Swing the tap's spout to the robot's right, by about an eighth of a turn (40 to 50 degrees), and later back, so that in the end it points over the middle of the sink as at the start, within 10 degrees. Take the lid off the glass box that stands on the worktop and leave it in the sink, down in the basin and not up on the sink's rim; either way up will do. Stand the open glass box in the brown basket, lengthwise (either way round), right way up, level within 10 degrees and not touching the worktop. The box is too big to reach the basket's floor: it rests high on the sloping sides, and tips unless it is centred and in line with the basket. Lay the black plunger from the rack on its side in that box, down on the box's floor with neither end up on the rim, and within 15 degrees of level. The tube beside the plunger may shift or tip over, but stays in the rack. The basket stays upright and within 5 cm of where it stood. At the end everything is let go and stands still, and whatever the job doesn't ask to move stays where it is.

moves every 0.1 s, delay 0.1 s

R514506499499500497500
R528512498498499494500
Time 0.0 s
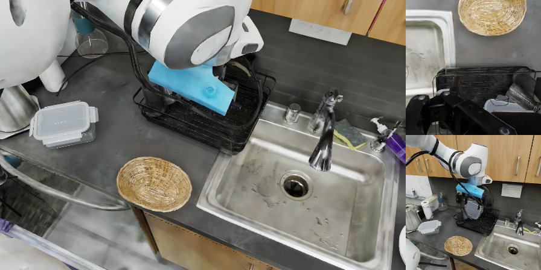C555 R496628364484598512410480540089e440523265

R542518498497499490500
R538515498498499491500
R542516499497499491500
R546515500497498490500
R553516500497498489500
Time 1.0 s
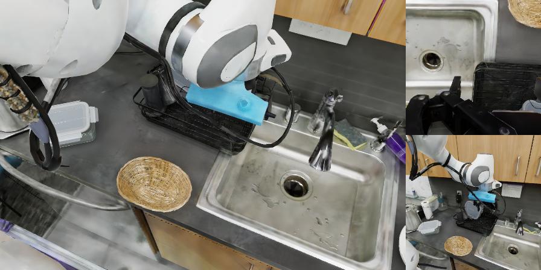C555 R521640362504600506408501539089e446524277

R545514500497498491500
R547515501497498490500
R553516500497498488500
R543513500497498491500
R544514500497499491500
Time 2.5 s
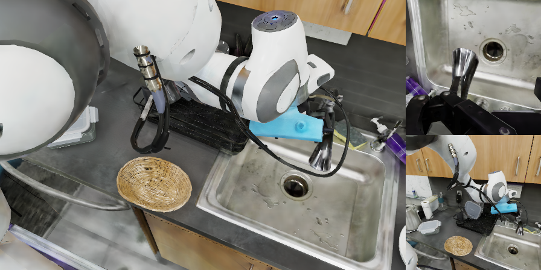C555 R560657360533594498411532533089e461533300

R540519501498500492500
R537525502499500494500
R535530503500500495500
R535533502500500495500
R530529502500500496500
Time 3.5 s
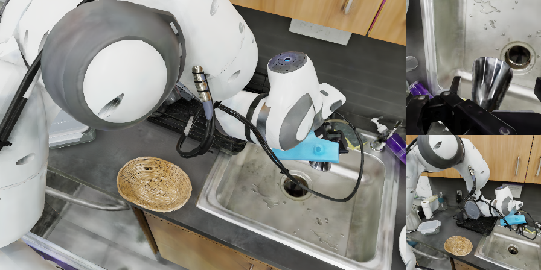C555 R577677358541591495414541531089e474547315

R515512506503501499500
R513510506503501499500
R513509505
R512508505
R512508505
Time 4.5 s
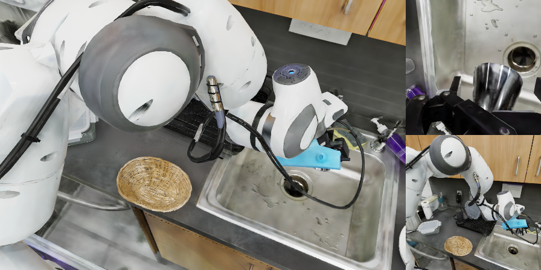C555 R580683359541591495414541532087e478552317

R507499504502500499460
R506500504502500500464
R504500502501500500474
R503500501501500500483
R502500501500500500484
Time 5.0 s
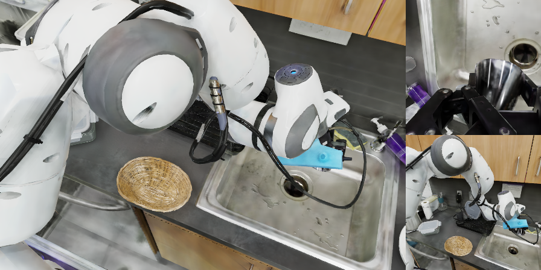C555 R581683359541591496414540532056e479553316

R502500501500500500484
R502500501
R502500501
R502500501
R502500501
R502500501
R502500501
R502500501
R502500501
R502500501
R502500501
R502500501
R502500501
R516500498500493500490
R531500494500486500490
R531500494501486500490
R538500495501483500490
R541500497500481500490
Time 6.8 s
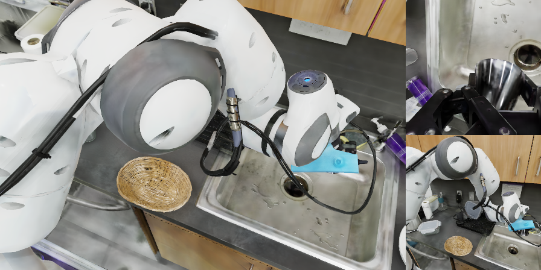C555 R588683358541591501411540523056e484554312

R535500498500485500490
R539500501500483500490
R542500502500482499490
R535500503500485499490
R540500506499483499490
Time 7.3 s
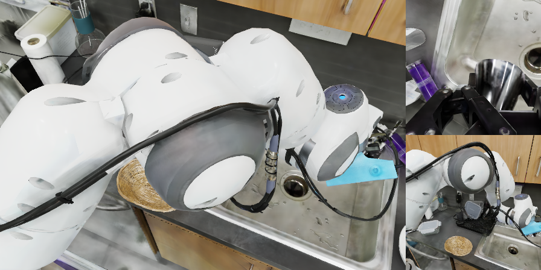C555 R601683356540591512408540502056e496559302

R545500508499480500490
R538501508498483500490
R540501511499482500490
R537501512498483500490
R537501513499484500490
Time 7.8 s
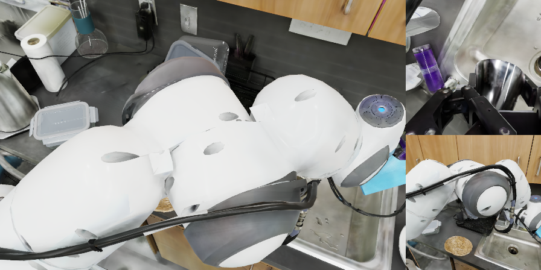C555 R613683357537591519410540486055e504567294

R528501512499488500490
R524501512499489499490
R521501512499491499490
R520501512499491499490
R518501512499492500490
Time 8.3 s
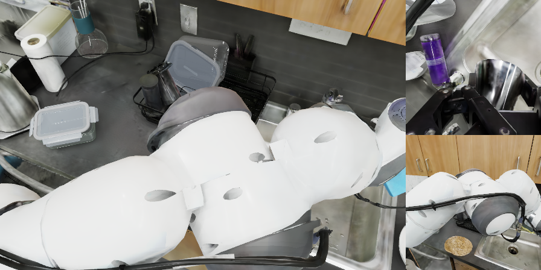C555 R621683360534591524413540473055e509575291

R517501511499493500490
R515501511499493500490
R514501510499494500490
R513501510499494500490
R511501509499495500490
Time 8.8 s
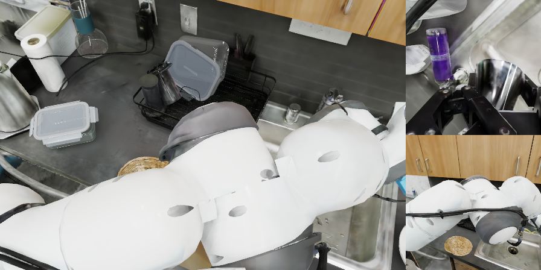C555 R626683362533591526415540466055e511581290

R508501508499497500490
R505501506
R503501506499499500524
R502501505499499500524
R502501505499500500524
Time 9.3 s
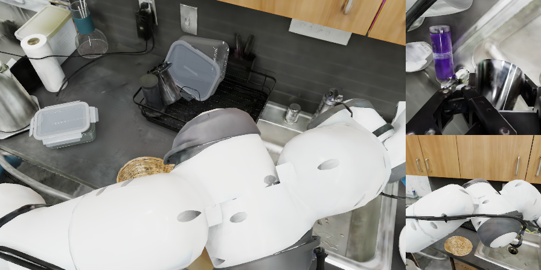C555 R628682362532591527416541464059e512584290

R499502506499499500516
R495504507499499501507
R494503506
R495502504
R497500501
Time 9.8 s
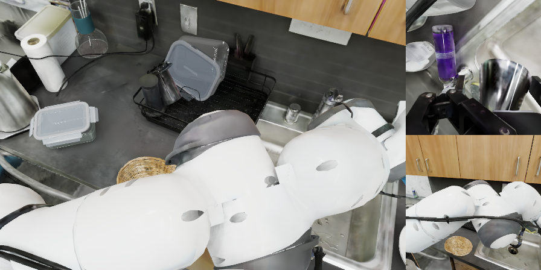C555 R628683364532590528416541464080e512585291

R499499498
R500499497
R500500497
R499500497
R499500498
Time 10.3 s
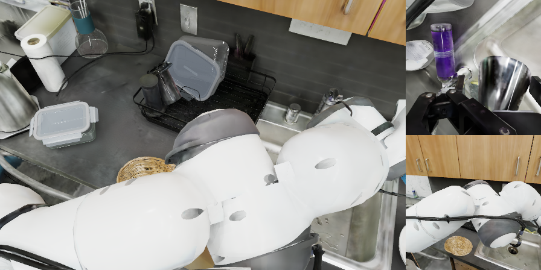C555 R628683364532591527416541463080e512585291

hold
hold
hold
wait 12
R491478493
R484456487
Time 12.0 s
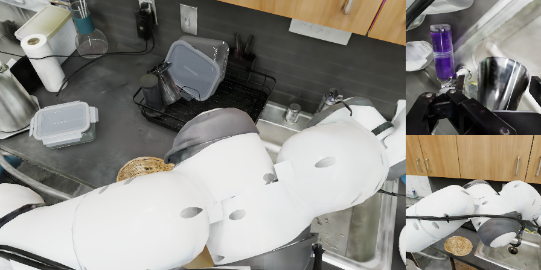C555 R628683364532591527416540463079e511581291

R467443485500503501500
R452439485500505501500
R441457492501508503500
R435477499501510503500
R436493503501511503500
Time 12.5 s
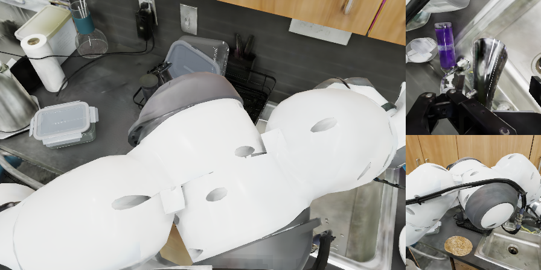C555 R618666361531592525414538467079e505565288

R452501503501509501500
R455503505501509501500
R457501508502509501500
R454500511502510501500
R463498511502508500500
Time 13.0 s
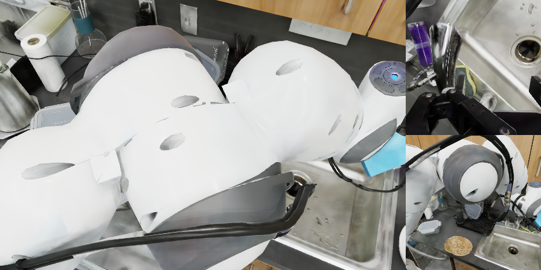C555 R599667361530593521409534478079e496553290

R462497512502509500500
R460498513502509500500
R456499514502510500500
R463499514502508500500
R462498515502508500500
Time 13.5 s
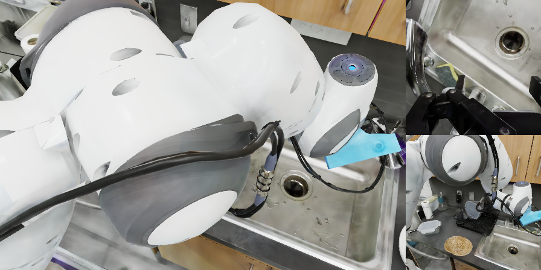C555 R582668363529594517405530491079e487545294

R461498515502508500500
R457499515502509500500
R465499515502506499500
R463499515502506499500
R461499515502507499500
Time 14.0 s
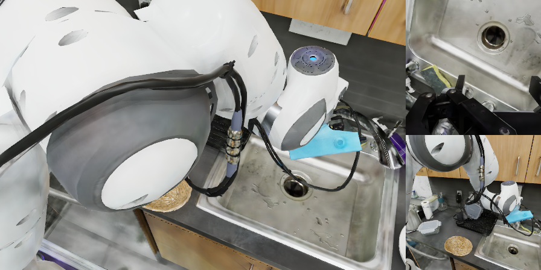C555 R568669366528595514404527503079e479540297

R457500516502508500500
R464499516502506499500
R463499517502506500500
R462499517502507500500
R457500517502508500500
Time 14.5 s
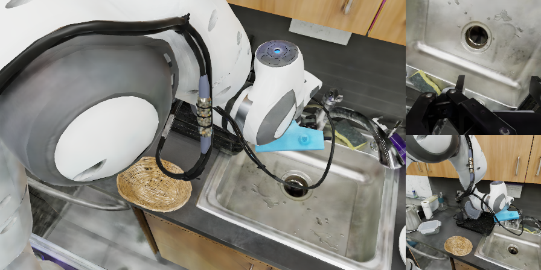C555 R555670368526596512404525514079e472537299

R465500516501505499500
R463500517501505500500
R462500517501506500500
R457501517501508501500
R465500515501506500500
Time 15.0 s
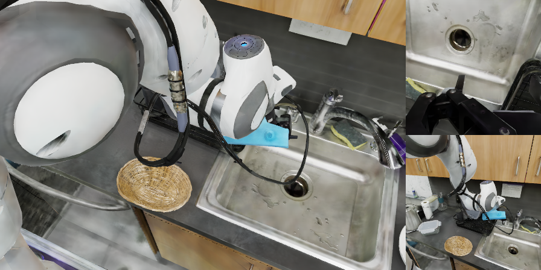C555 R540671371525596509406522525079e465534300

R463500515501506500500
R462500514500506500500
R457500515500508501500
R464500514500505501500
R463499514500506501500
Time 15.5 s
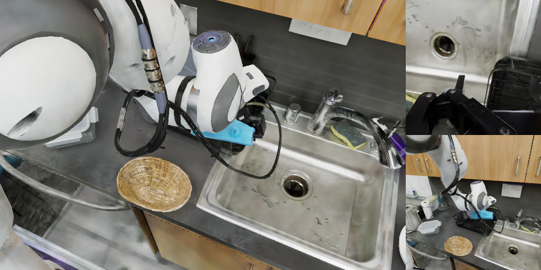C555 R525672374523597508409519537079e460532300

R462499514499506501500
R458500514499508501500
R465500514499506500500
R464500514500506500500
R463500514500506500500
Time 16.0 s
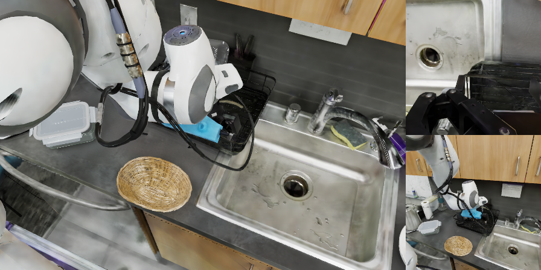C555 R510673377521598506413515547079e455531300

R458500515500507501500
R466500514499505500500
R463500516499506501500
R461500517500507501500
R455501519500508501500
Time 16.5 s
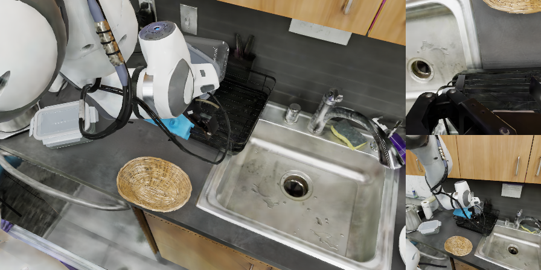C555 R496674379519598504418513556079e451530301

R462501517500506501500
R460501518500506502500
R459501518500507502500
R455502520500509502500
R462501518500507501500
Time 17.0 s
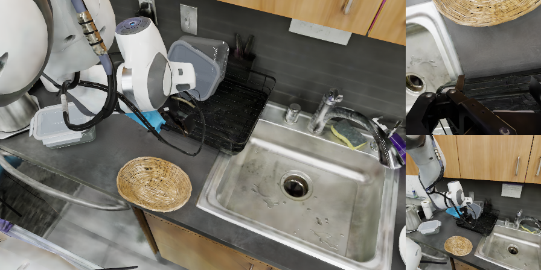C555 R480676382516599502426510566079e447530302

R460502520500507502500
R459503521500507502500
R454505524500508502500
R462505522500506502500
R460506525500507502500
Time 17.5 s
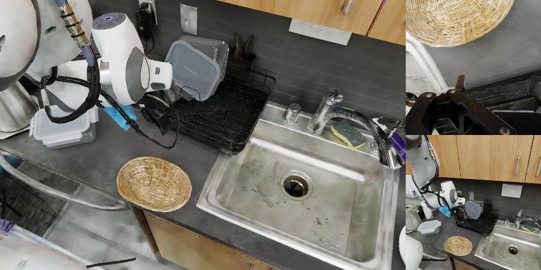C555 R465677385513599502434507575079e444530303

R460508528500508502500
R456510531499509502500
R462510530499506502500
R461512532499506502500
R460514534499507503500
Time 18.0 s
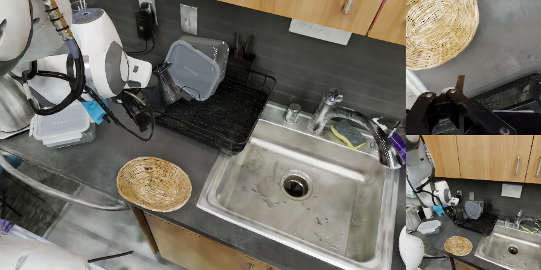C555 R452678390510600501442505582079e441531306

R455515536499509503500
R462514533499507502500
R461515535500507502500
R460516537500507502500
R456517540500508503500
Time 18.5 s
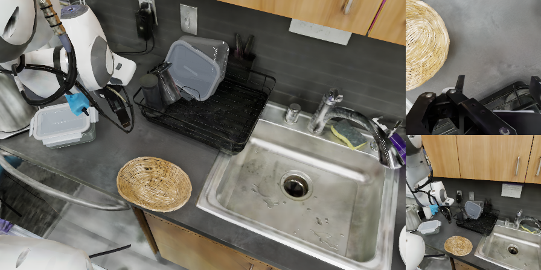C555 R440680396507600501452503588079e438534312

R462516536499506503500
R461517538499507503500
R461518540499507503500
R459519542499508503500
R462518538499506502500
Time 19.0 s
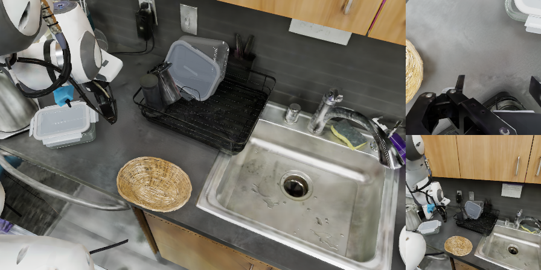C555 R430683404504600501461501592079e435538318

R464518536499506502500
R468517533499505502500
R471516530499504502500
R474514528499503502500
R476513525499503502500
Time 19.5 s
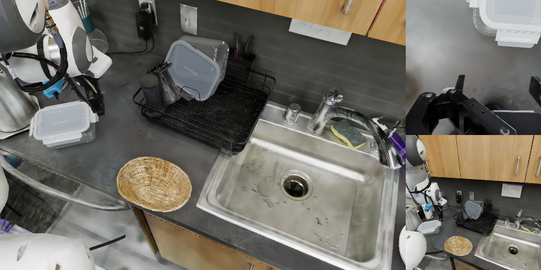C555 R421687411502600500469500595079e432543324

R478512522
R479511520
R479511519500501501500
R479511518
R479511518499501502500
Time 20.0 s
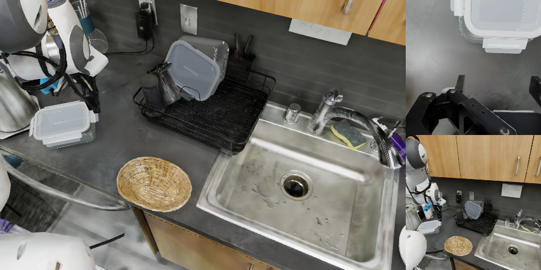C555 R417688415501600501473500596079e431546327

R482510517
R485509515
R487508513
R487508512
R487507511
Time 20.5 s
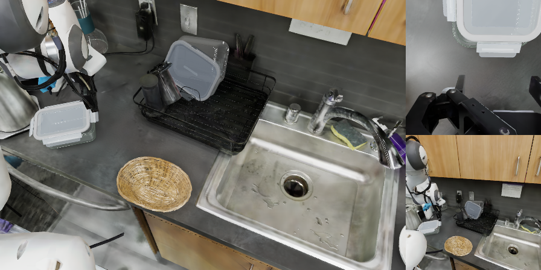C555 R415689417500600501474500597079e430547329

R487507511
R489506511
R493504509
R498502507
R501500504
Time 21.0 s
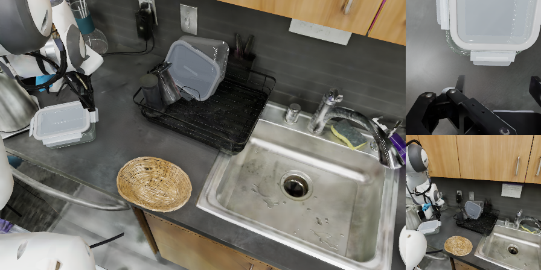C555 R412691419499600499474500596079e430550331

R502498501
R502498499
R502498498
R501498498
R501498497
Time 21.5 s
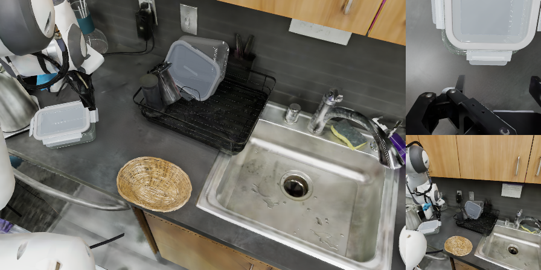C555 R412691420499600500474500597079e430551332

R501498497
R501498497
R501498497
R501498497
R501498497
R501498497
R501498498
R500498498
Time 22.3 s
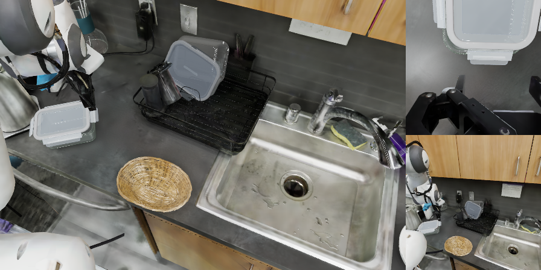C555 R412691420499600499473500596079e430550331

R500499499
hold
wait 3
R499515501
R499527500
R498535501501501500500
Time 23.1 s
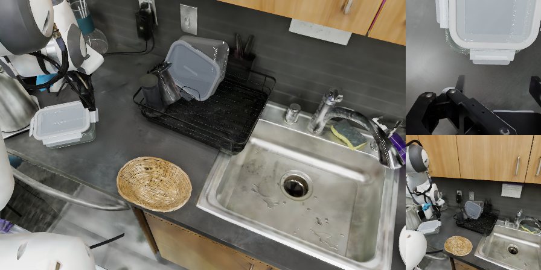C555 R412692418499600499473501596079e430550332

R498532504
R498532506502501500505
R499528507502501499505
R499526509
R499524510
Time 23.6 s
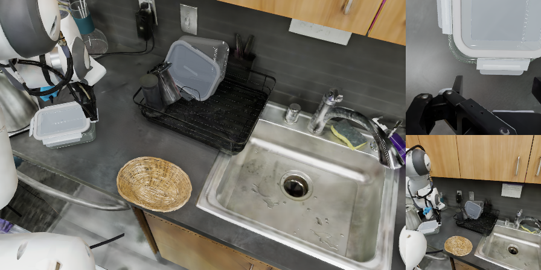C555 R412700416499600497475502597085e430554335

R498522512
R499520513503500500500
R499519513503500500500
R499519513
R499519512
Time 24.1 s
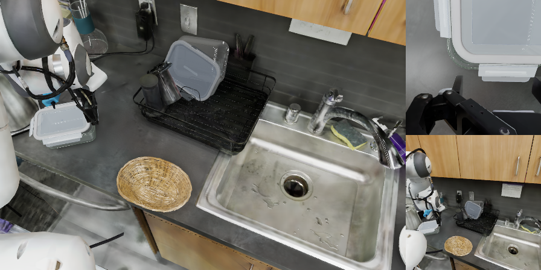C555 R412705415499600498475502597085e429557336

R499516512
R500513512
R500510513
R500509513
R500509513503500499460
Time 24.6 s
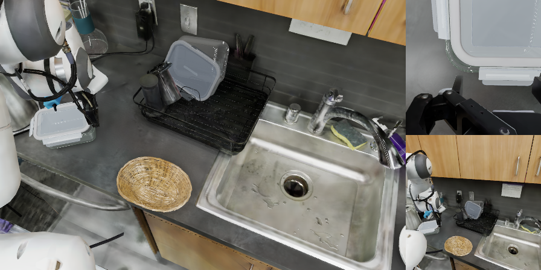C555 R412706415499600498475502597085e429558337

R500509512502500499460
R499509510502500499460
R499507507501500499460
R499506502500500500468
R499505499500500500478
